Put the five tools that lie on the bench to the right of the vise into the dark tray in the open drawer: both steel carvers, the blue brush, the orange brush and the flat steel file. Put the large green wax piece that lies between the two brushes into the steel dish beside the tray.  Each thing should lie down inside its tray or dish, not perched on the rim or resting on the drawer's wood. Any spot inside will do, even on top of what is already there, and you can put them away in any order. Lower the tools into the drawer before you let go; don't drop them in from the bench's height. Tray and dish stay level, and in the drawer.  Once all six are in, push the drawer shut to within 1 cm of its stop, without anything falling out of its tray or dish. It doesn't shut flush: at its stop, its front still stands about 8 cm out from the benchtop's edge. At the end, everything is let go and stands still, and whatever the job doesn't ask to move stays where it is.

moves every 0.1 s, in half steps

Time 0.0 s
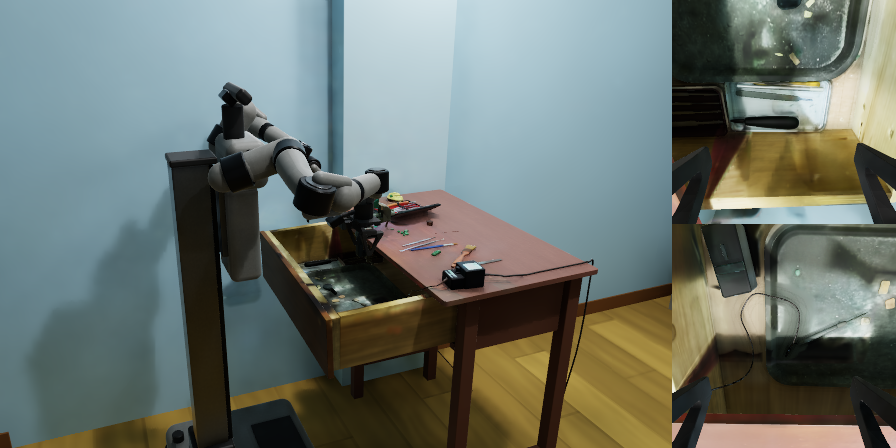C521 R520671645499600497463502593089e489606568 L488679731502600501406502465089e416593762

R506500502e502502501
R515500510505502498500e505508504
R536498519510504496500e508514507
R553500530515506495500e514520514
R567500537518508492500e520524521
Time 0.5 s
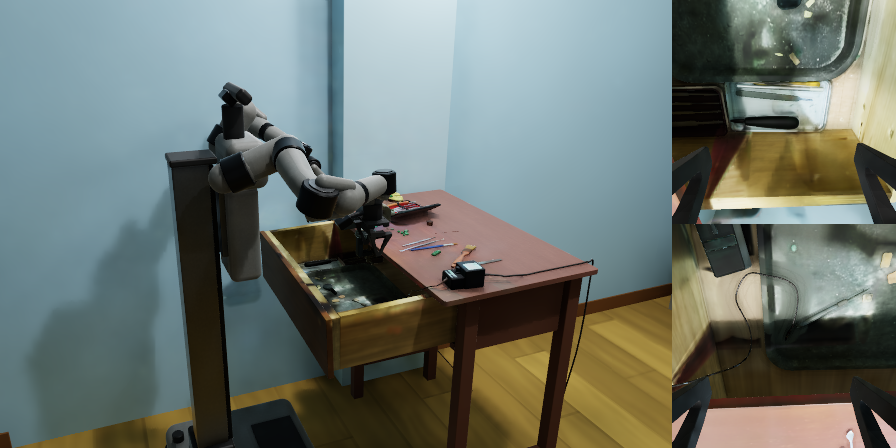C521 R529672647502600503468498595089e491608571 L488679731502600501406502465089e416593762

R576498547521506491500e526528527
R583498552521504491500e531528536
R583500561521504491500e535528546
R581498571521502491500e541524555
R577500578518498492500e543518565
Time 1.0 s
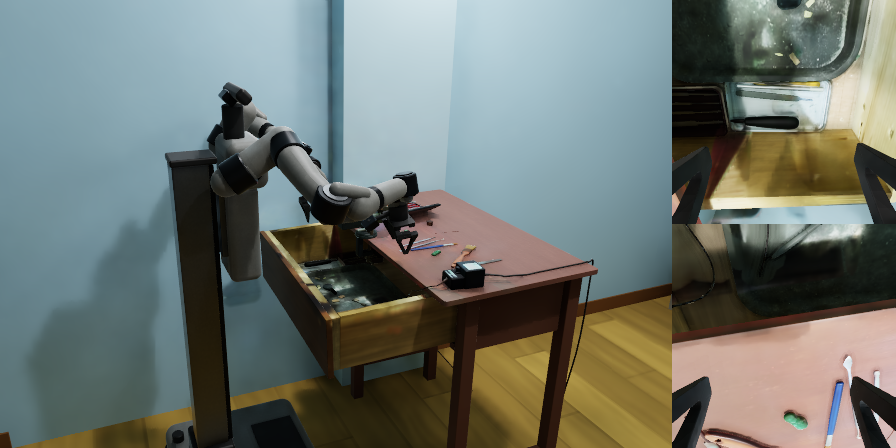C521 R549673658510598517473486595089e498614579 L488679731502600501406502465089e416593762

R568502583516494493500e546510574
R558502592513490494500e545504582
R550500595509488493500e542496588
R539500595505484493500e538486593
R529498594500482494500e533478595
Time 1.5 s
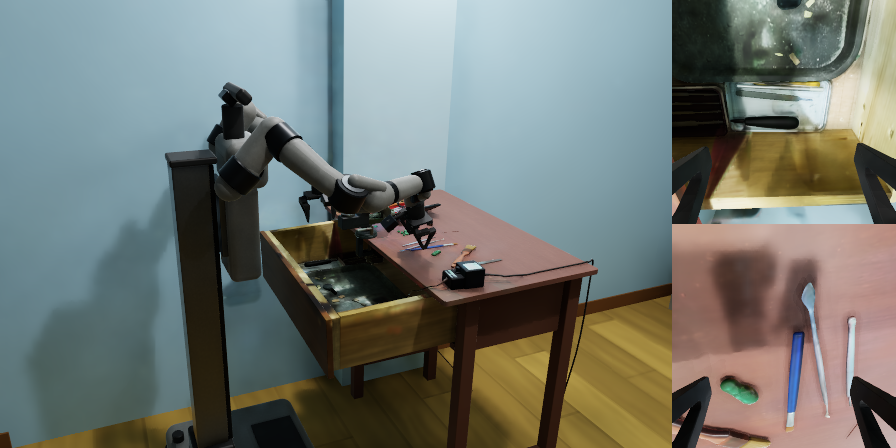C521 R564677676514596524466482592089e508614599 L488679731502600501406502465089e416593762

R520496590497482492500e527474595
R512494584495480491500e519470592
R507492574492480493500e512466589
R506490561490484492500e506464582
R505486553490484492500e501466574
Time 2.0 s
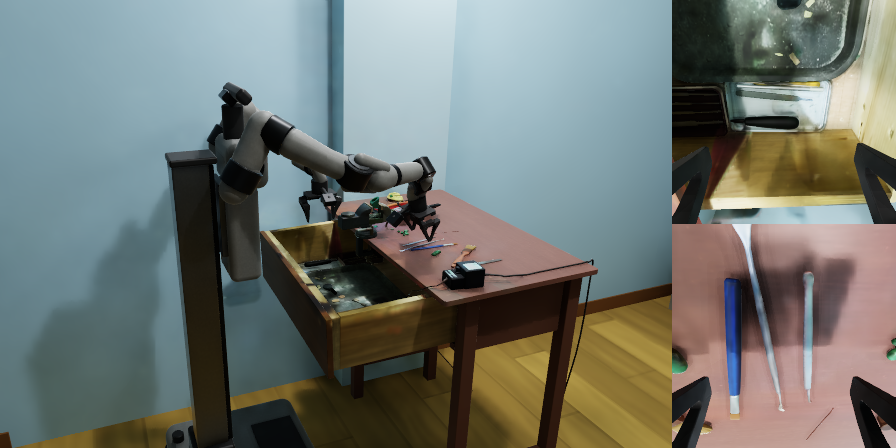C521 R570678693518597518451493587089e512606623 L488679731502600501406502465089e416593762

R501484546492486493500e496470563
R499486534493488495500e494476552
R499490525493490495500e495482539
R498492516496494499500e497490525
R493496512e498496510
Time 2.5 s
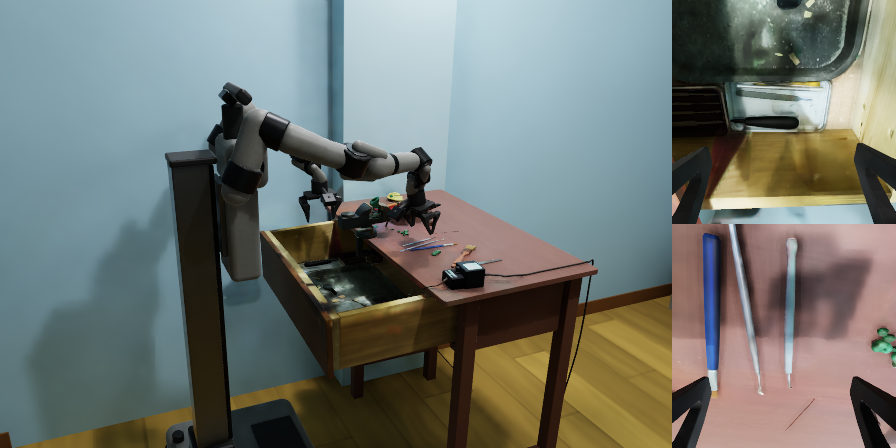C521 R571676698521597513445501584089e512601633 L488679731502600501406502465089e416593762

R493500506
R496500505
R497498507
R495498507
R496500505
R499498504
hold
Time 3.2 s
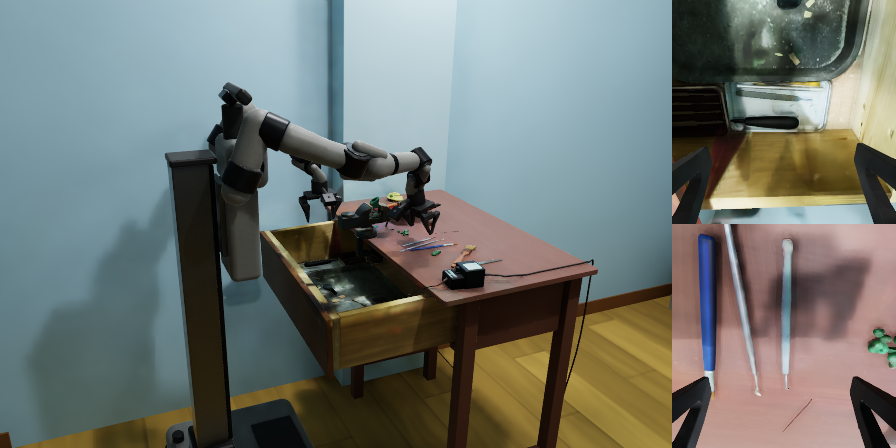C521 R570676699521597513445500583089e511601633 L488679731502600501406502465089e416593762

R497500503
hold
hold
R502506501498500499460
R501512503498500499460
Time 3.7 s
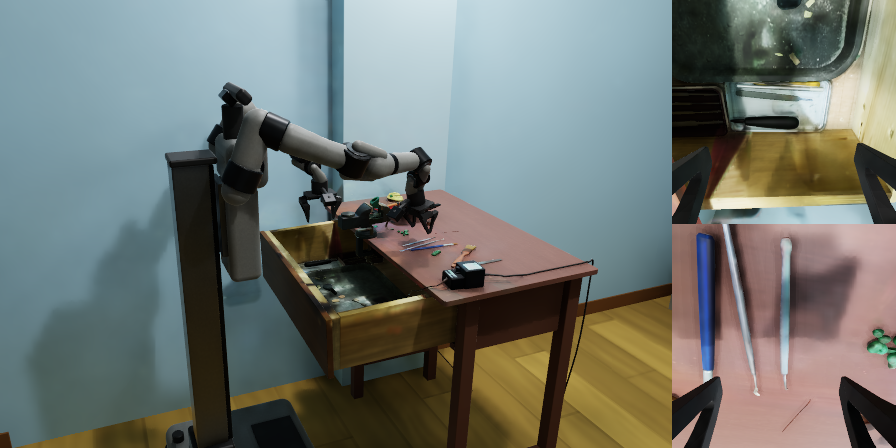C521 R570676699521597513445501583065e511602634 L488679731502600501406502465089e416593762

R498518506500500500460
R496520505502500501470
R497522503502502501486
R499520504
R501520503
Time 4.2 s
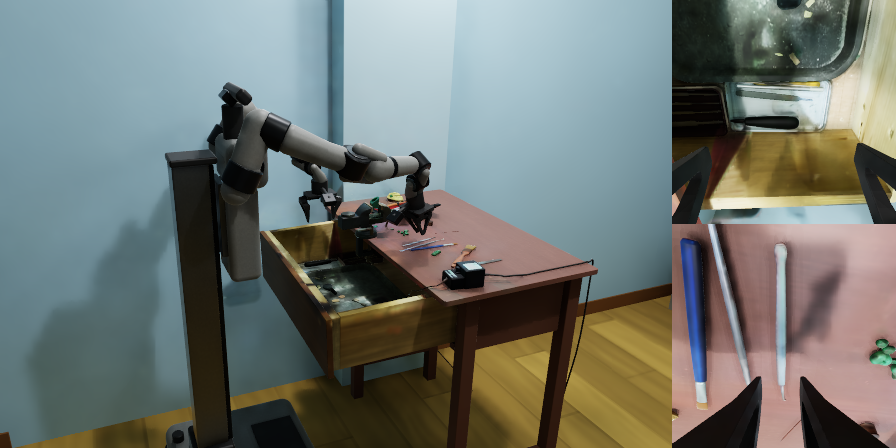C521 R570679699521597513445501583024e511603634 L488679731502600501406502465089e416593762

R501520503
R498516506
R500512504
R501512503
R501514503
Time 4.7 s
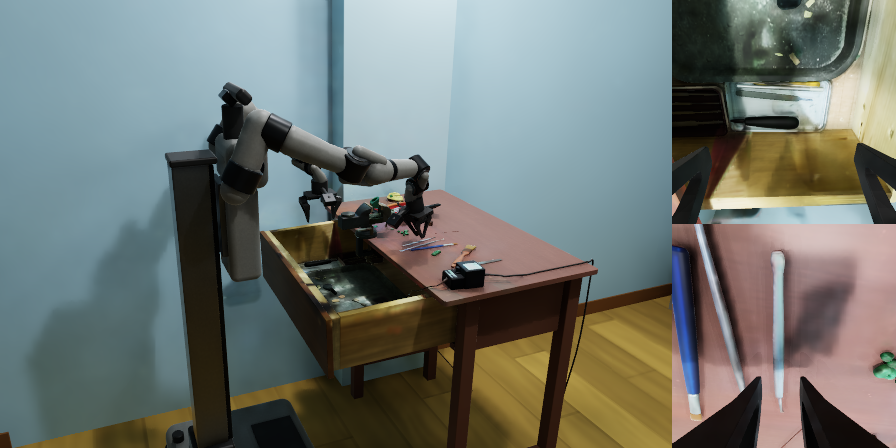C521 R570682699521597513444501583024e511605635 L488679731502600501406502465089e416593762

R499514502
R500510504
R500510504
R499510504
R499512502
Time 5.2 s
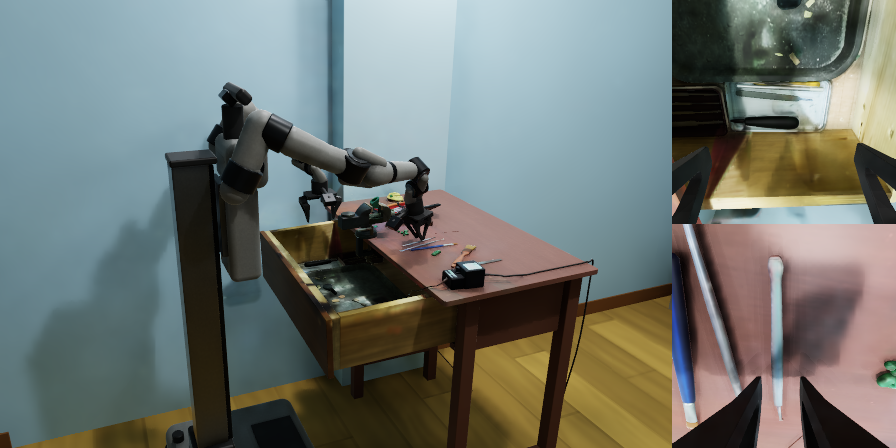C521 R570684700521597513445501583024e511606635 L488679731502600501406502465089e416593762

R500510500
R500512500
R501512503
R501510503
R499508504
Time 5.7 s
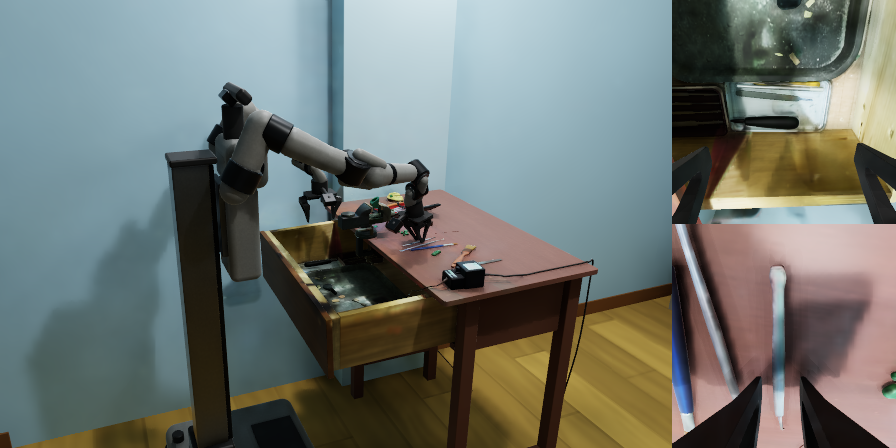C521 R570686699521597513444501583024e511607636 L488679731502600501406502465089e416593762

R500508504
R501512503
R499512502
R499510502
R499510502
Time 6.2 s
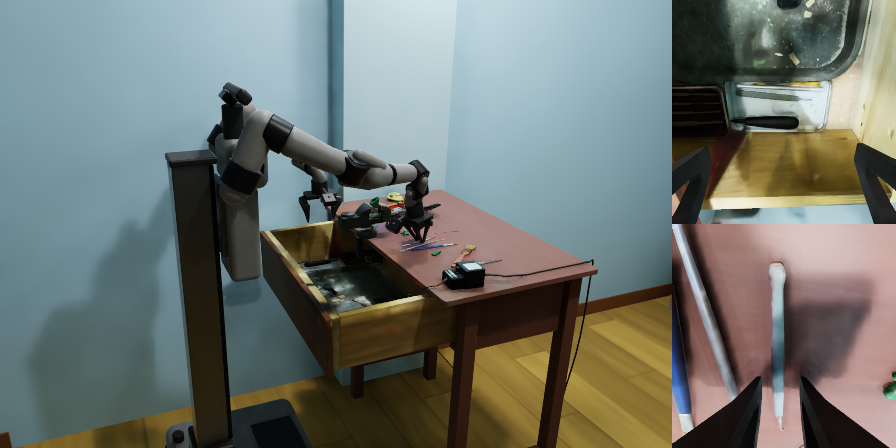C521 R570686700521597513444501583024e511607636 L488679731502600501406502465089e416593762

R497510501
R497510501
R499510502
R498508499
R498508499
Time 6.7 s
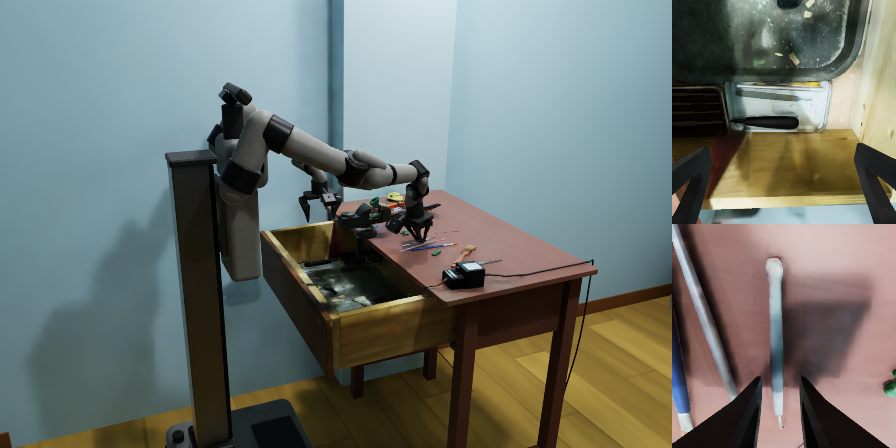C521 R570686700521597514445500583024e511607636 L488679731502600501406502465089e416593762

R498508499
R496508499
R496508499
R498508499
R499508497
R496508499
R496508499
R498508499500500500476
R499508497497500501476
R495508496497500501489
R495508496497498501494
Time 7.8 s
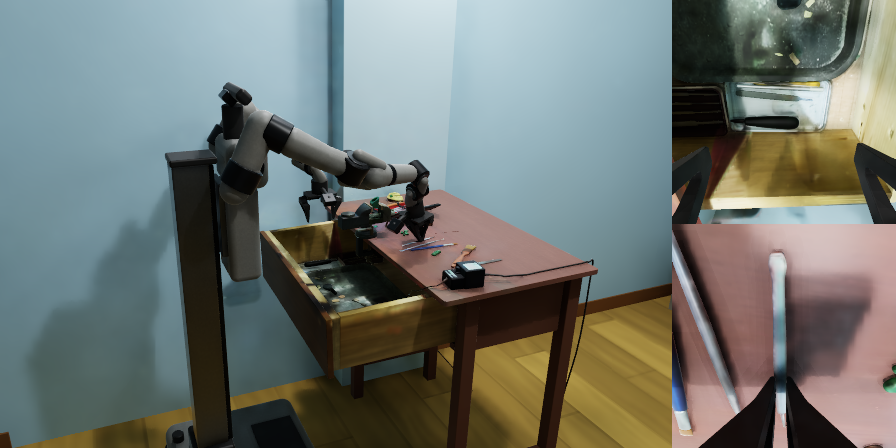C521 R571686701522597514445500584006e511607636 L488679731502600501406502465089e416593762

R496508494497498501494
R495508496499500502494
R496496494
R496486494
R498476495
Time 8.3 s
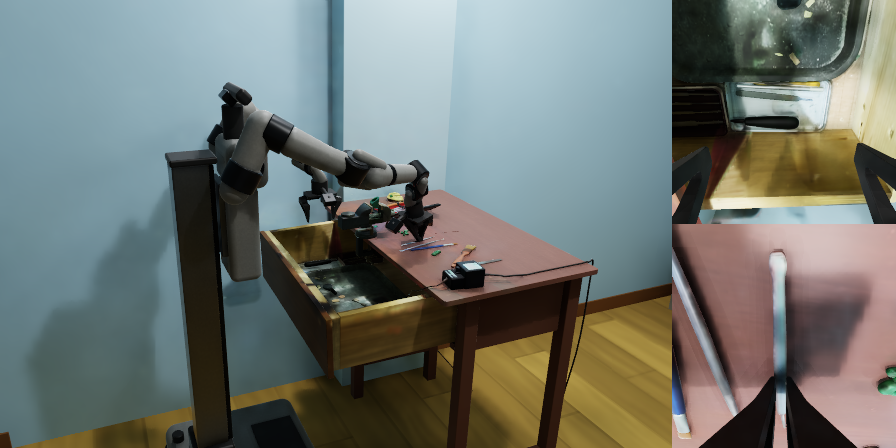C521 R569686701520597514445499584006e511607636 L488679731502600501406502465089e416593762

R502464494
R506456496
R509452499
R509462499
R507476499
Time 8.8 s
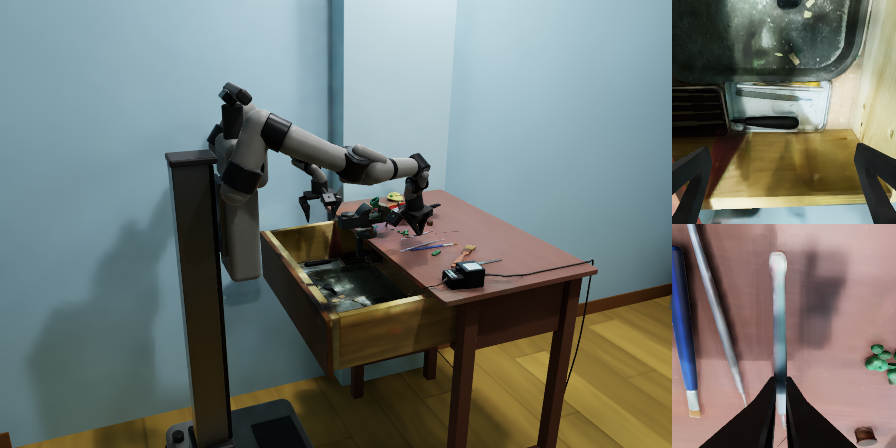C521 R569681700520597514446499584006e511604635 L488679731502600501406502465089e416593762

R505484498
R505486498
R507484499
R507484499
R506484500
R504490500
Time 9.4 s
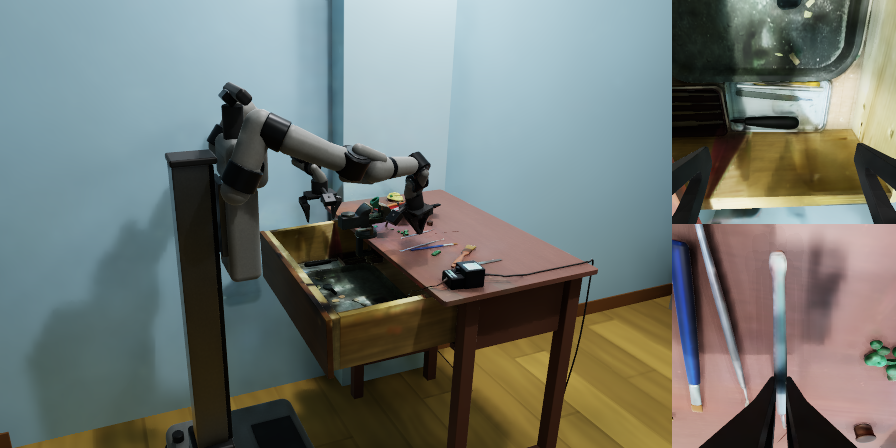C521 R569679700521597514445500584006e511603635 L488679731502600501406502465089e416593762

R503494497
R503496499
hold
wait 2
R497496501501496498495e501496498
R492484503500488496495e500488489
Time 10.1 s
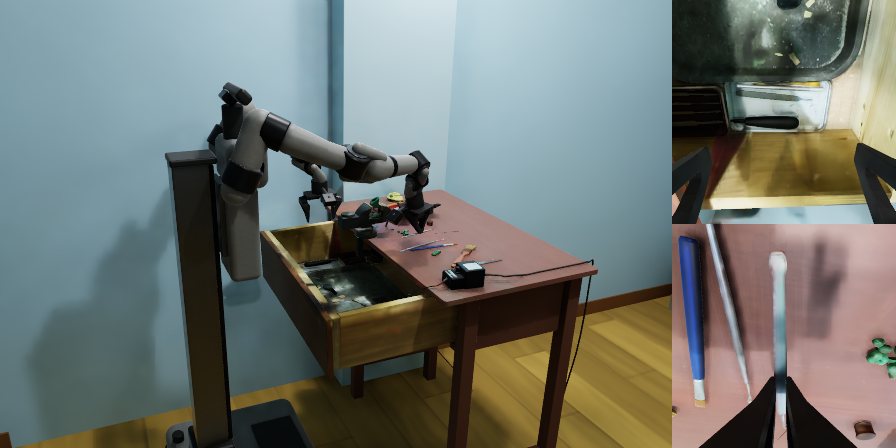C521 R569678700522597513443501582006e511602633 L488679731502600501406502465089e416593762

R483472506501478492495e500476478
R467466502500470489495e498462467
R449470493499464493495e494454457
R430478476496462499495e490448451
R407494457494462504495e485444445
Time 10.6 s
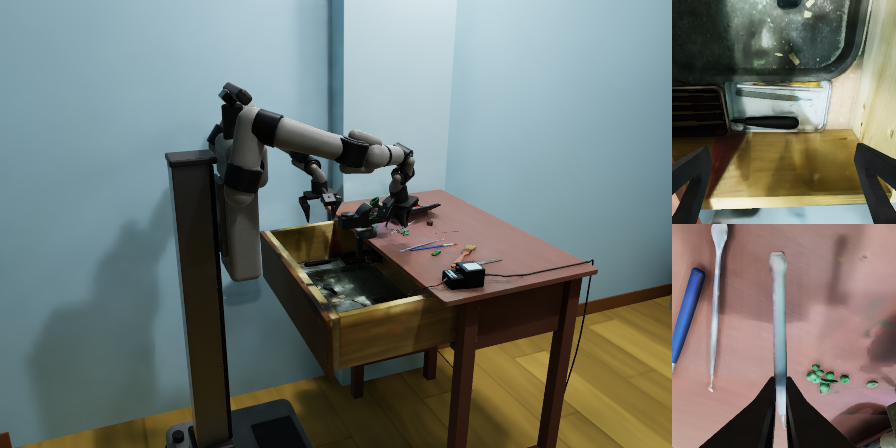C521 R557673699521596517423506563006e510594626 L488679731502600501406502465089e416593762

R389508438493464512495e481444441
R381512425493468519495e476446441
R383512421494474521495e474450447
R391508427494482521495e475458454
R416504441495488517495e480470464
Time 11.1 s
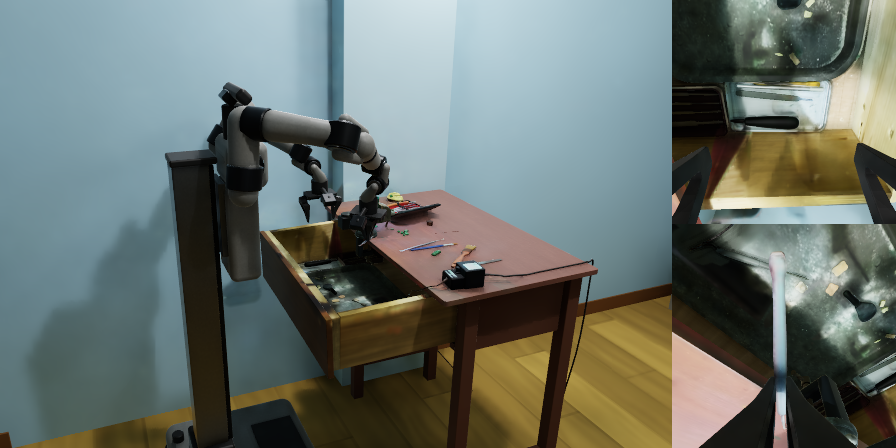C521 R523677678499599511408495538006e504581612 L488679731502600501406502465089e416593762

R451500467499494513495e487482480
R482498491e493492491
R497498503
R500500504
R500500504
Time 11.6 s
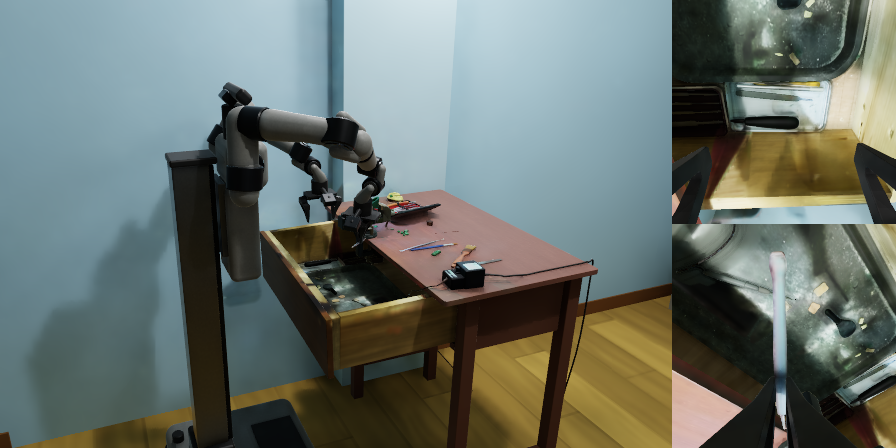C521 R519677675495599510407492536006e503579610 L488679731502600501406502465089e416593762

R499500504
hold
R499514502e503510499
R502552501501496496495e514536501
R499600504501490492495e525572503
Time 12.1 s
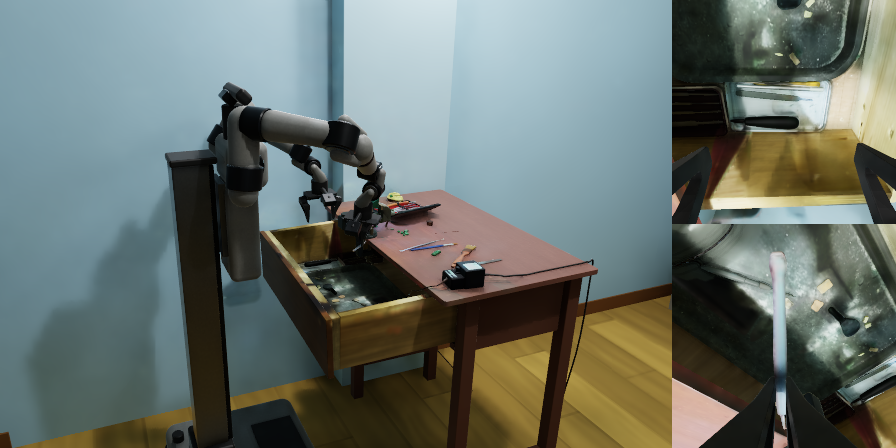C521 R520680676496599512407492535006e504581610 L488679731502600501406502465089e416593762

R484642507501488492495e529604507
R462664515506486491495e524628510
R442668522509484493495e512638507
R424656530513484494495e499636508
R416632533512486496495e489622506
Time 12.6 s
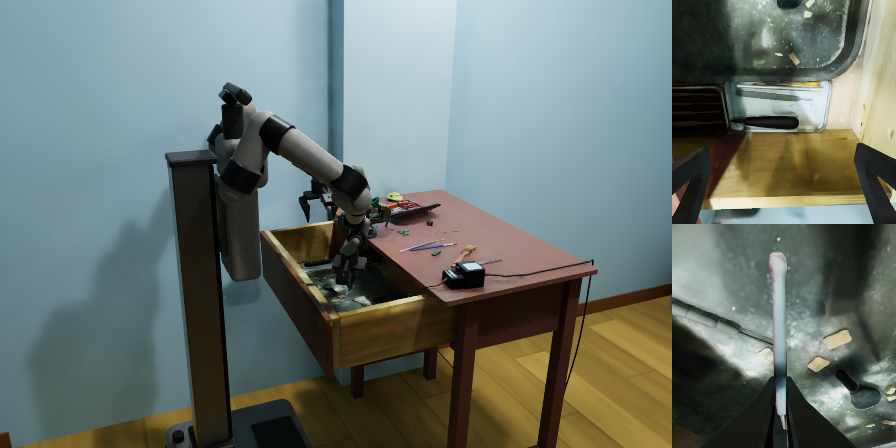C521 R510721680504598519402500521006e508612611 L488679731502600501406502465089e416593762

R423596532512490496495e483596506
R446558522509496499495e486562503
R478524511e493526501
R502506505
R509500506
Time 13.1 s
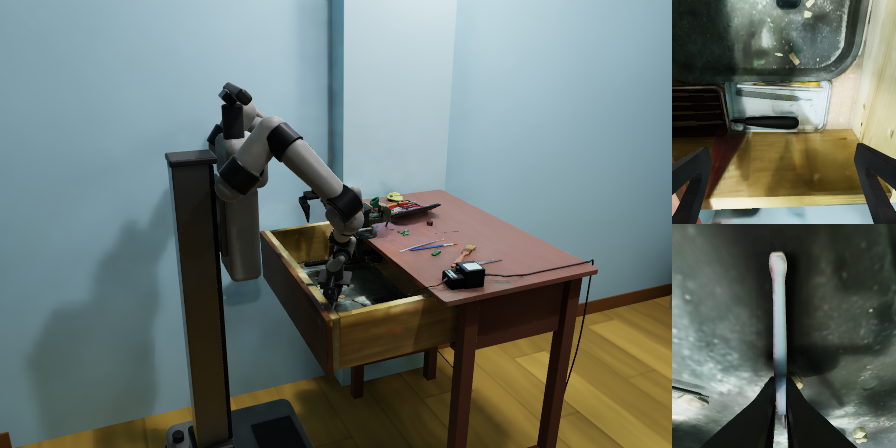C521 R500732683503597524402499518006e505624611 L488679731502600501406502465089e416593762

R507500505
R505500504
R504500506
R502500505
hold
hold
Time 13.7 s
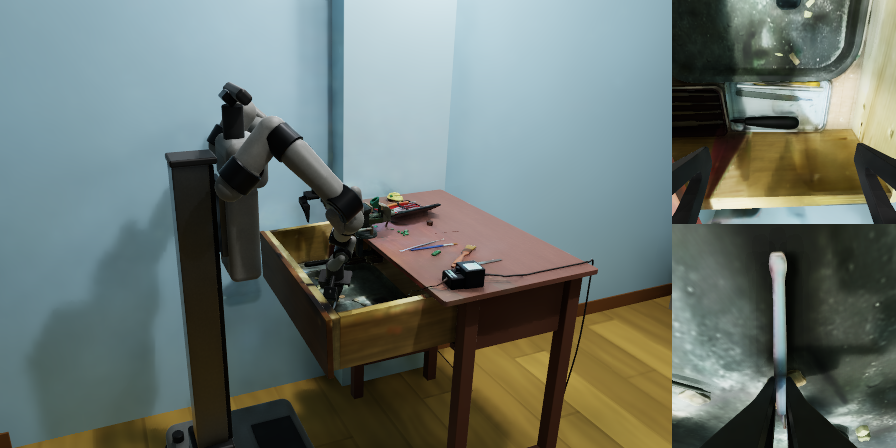C521 R501732683504597524402500518006e506625611 L488679731502600501406502465089e416593762

R503500499500500500514
R500500500500500500511
R500500500500500500509
hold
hold
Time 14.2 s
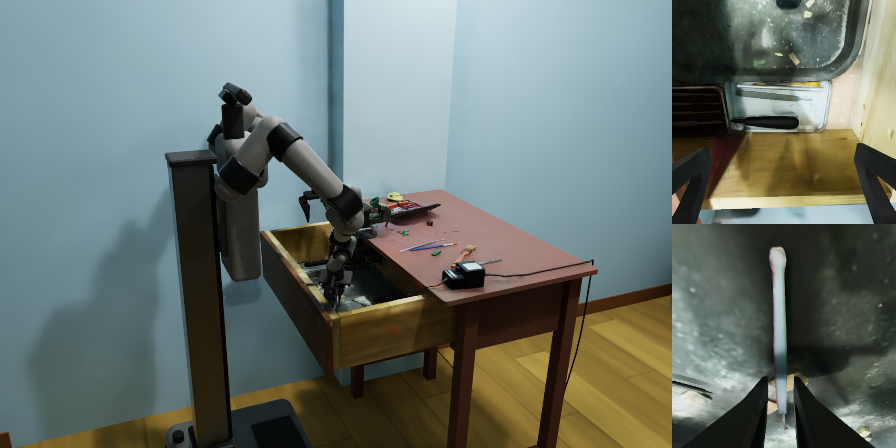C521 R501732683504597524402500518016e506624611 L488679731502600501406502465089e416593762

hold
R503488499
R505476498
R510470497
R512470492496502499500
R510472487496504500500
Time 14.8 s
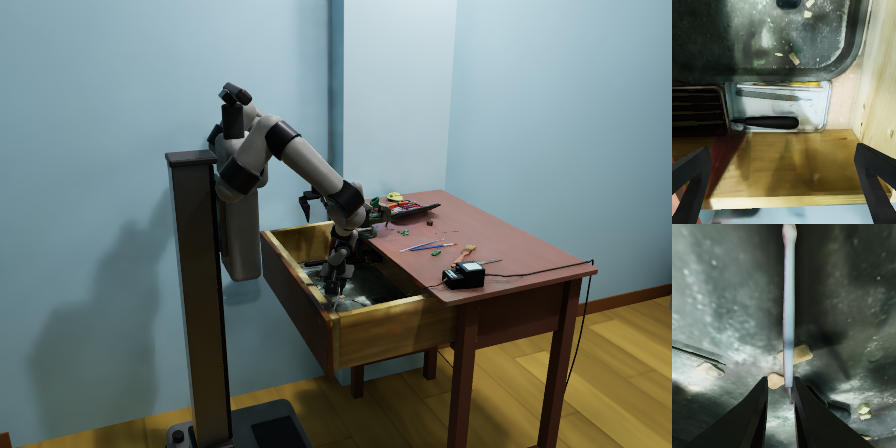C521 R502726684505597525402500519016e506621610 L488679731502600501406502465089e416593762

R508472490
R511472489
R509480488496500500500
R509480488496502500506
R510478487495504502506
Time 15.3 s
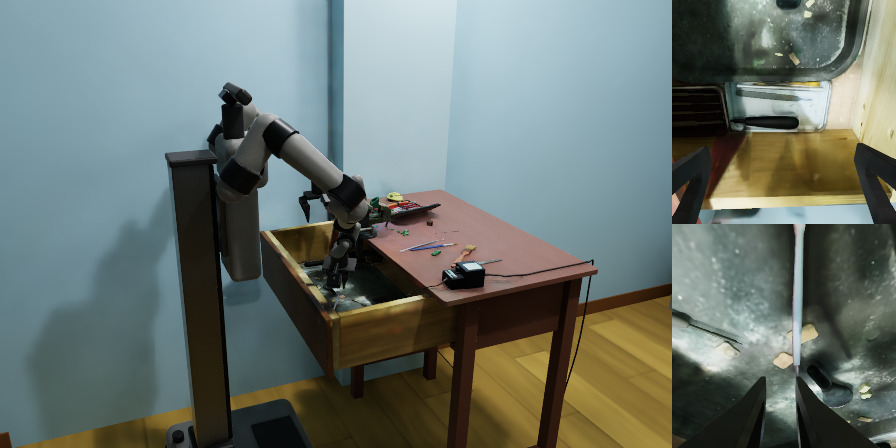C521 R504720684505597523402500520020e507617609 L488679731502600501406502465089e416593762

R513474488496504500500
R515474489494504500500
R511474487494502500500
R513472488496502500500
R514472486
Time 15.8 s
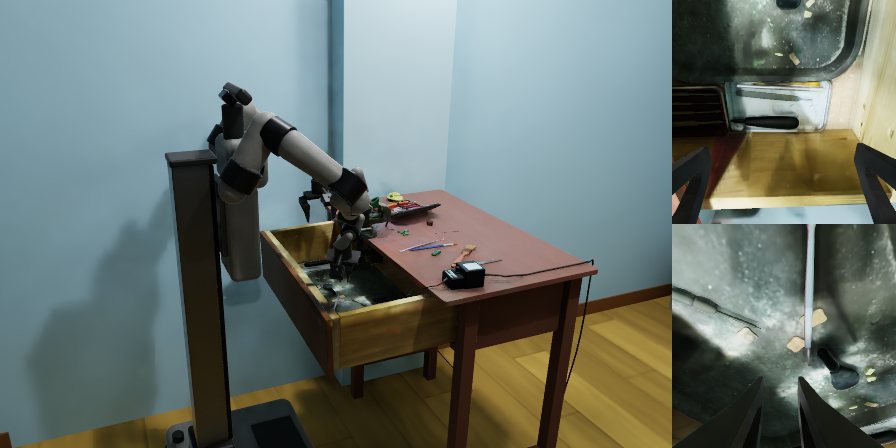C521 R507714683505598521403500523021e508612608 L488679731502600501406502465089e416593762

R511482487496502500500
R509482488495504502500
R509478488495504502500
R515472489496504500500
R515472489
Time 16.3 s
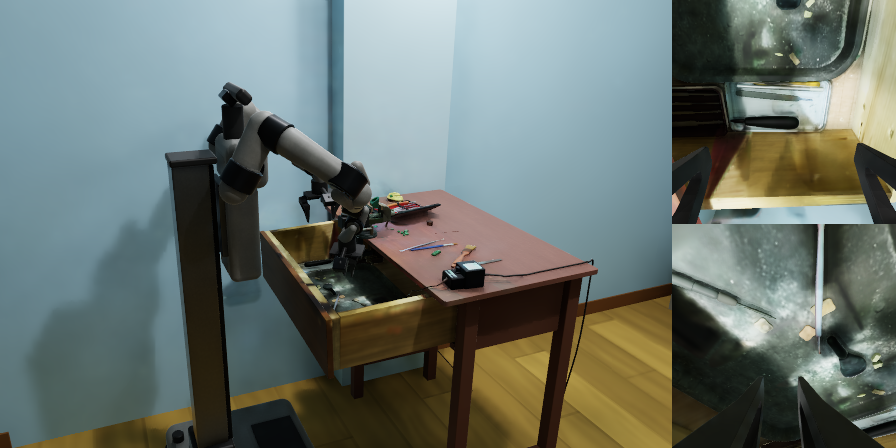C521 R511708682505598519403500526021e508608607 L488679731502600501406502465089e416593762

R513474488496504500500
R513474488495506502500
R513474490495504502500
R511480489
R511480489496504500500
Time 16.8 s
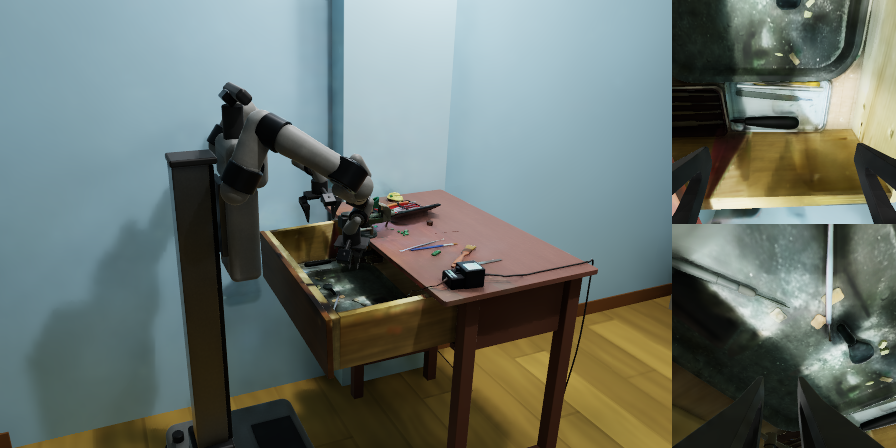C521 R514702681505598517404500529021e508604607 L488679731502600501406502465089e416593762

R508478490495506502500
R513472494
R514472491496504500500
R513474490496504500500
R514474491496504500500
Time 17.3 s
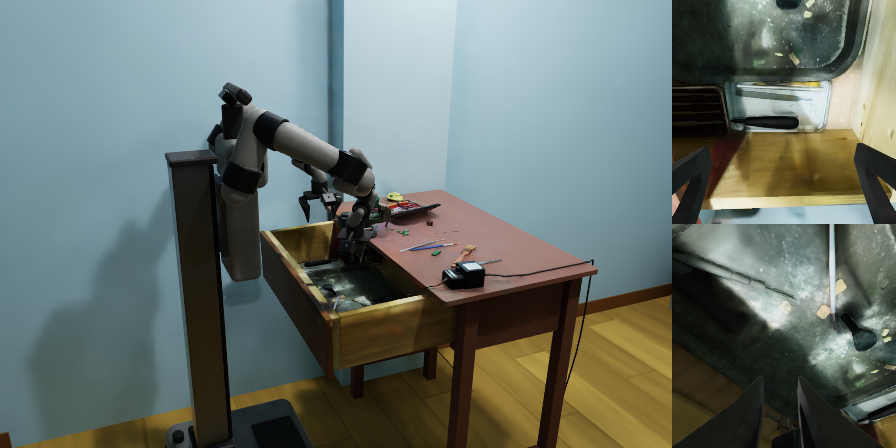C521 R517695681505599514406500533021e508600607 L488679731502600501406502465089e416593762

R514472491496504500500
R512480492
R509480493497504501500
R507478492496506500500
R516472493496504499500
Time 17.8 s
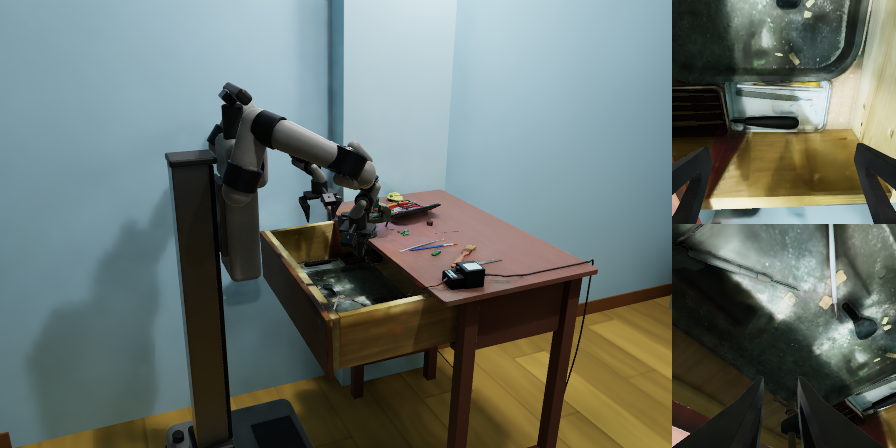C521 R519689681505599513407500536021e508596607 L488679731502600501406502465089e416593762

R515470495496504500500
R511472494496504500500
R510472496496504500500
R510472496
R510480496
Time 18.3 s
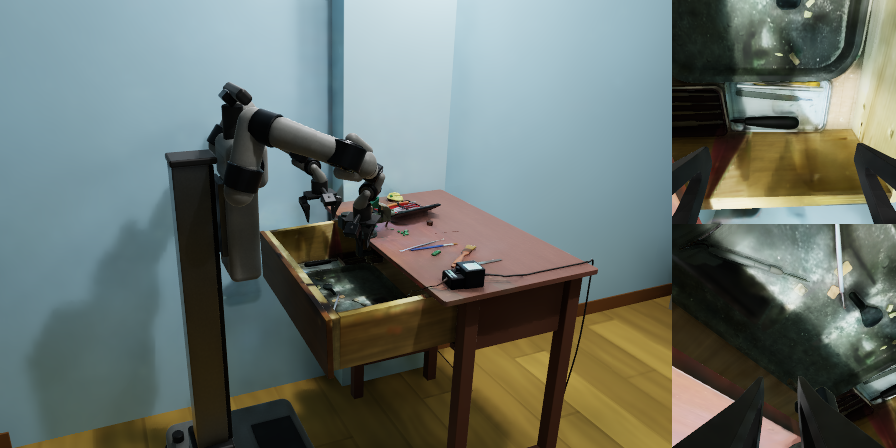C521 R523682681506599511408501539021e507592607 L488679731502600501406502465089e416593762

R501492496
R498498495
R496500494
R496500494
R496500494
R497500497
R497500497
hold
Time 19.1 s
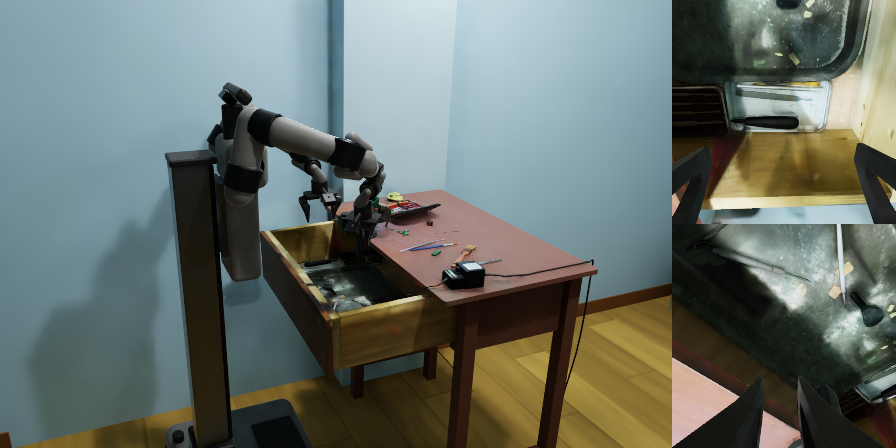C521 R523682681506599510408501539021e507592608 L488679731502600501406502465089e416593762

hold
R509498504501504498500e500500504
R541496516502510494500e506506513
R582490531504518489500e511514526
R613484545508524486500e513520537
R621488542507530488500e515526545
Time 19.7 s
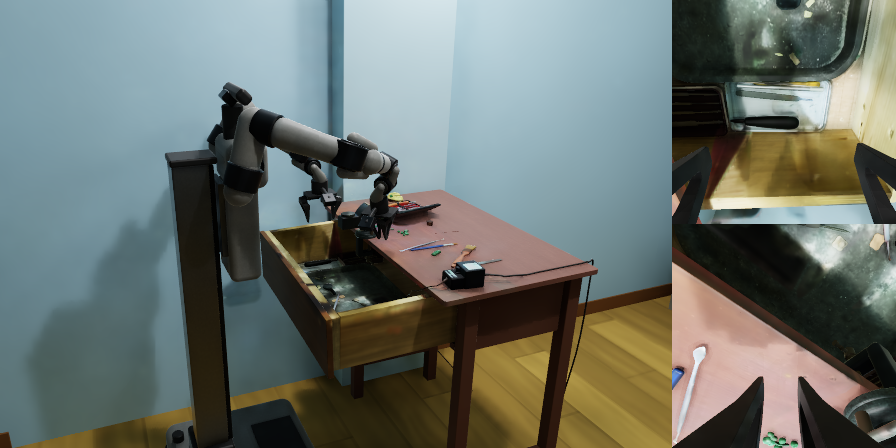C521 R541678687514598513415505553021e509594613 L488679731502600501406502465089e416593762

R623490538506534490500e515532549
R616492529507536492500e512532550
R598502520508538497500e509530549
R577512507507536503500e507528546
R555518503506530507500e505526541
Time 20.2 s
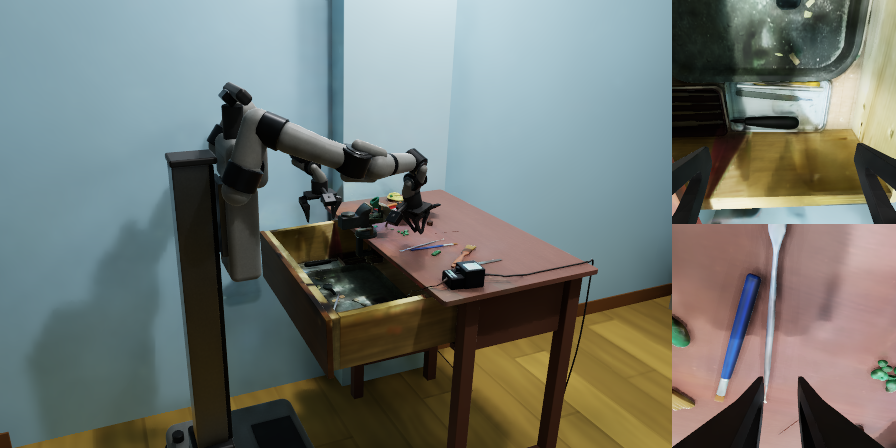C521 R567676692523596514436504577021e512599624 L488679731502600501406502465089e416593762

R534520501503524508500e502520533
R517518500500514504500e500514522
R504512501e501508509
R500506500
R501504498
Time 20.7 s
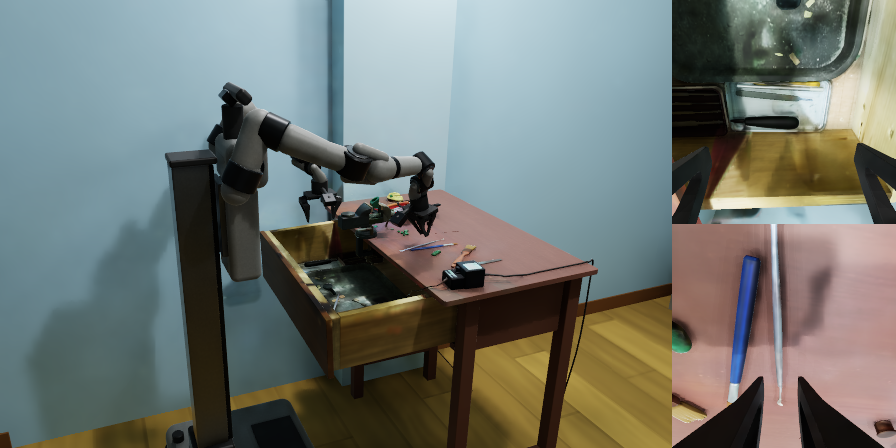C521 R572678692521597514445499583021e512602628 L488679731502600501406502465089e416593762

R501504498
R498504499
hold
hold
hold
R502512501
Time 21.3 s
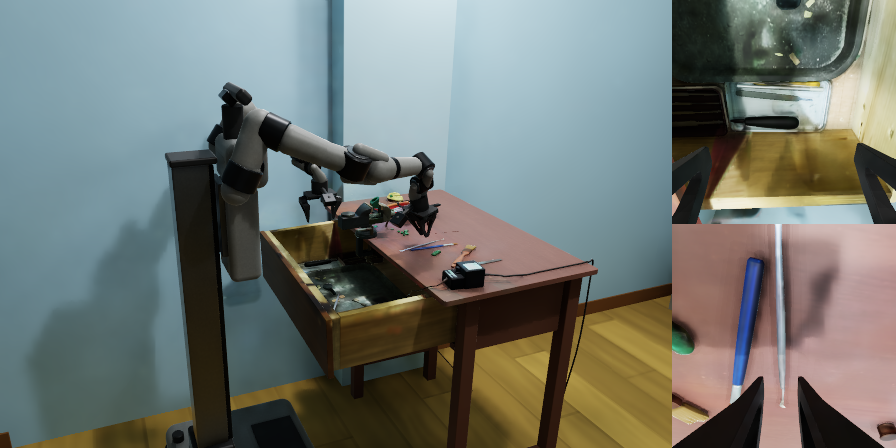C521 R572678692521597513445501584021e512602628 L488679731502600501406502465089e416593762

R504524500
R499522504
R498518506
R500514506
R500516506
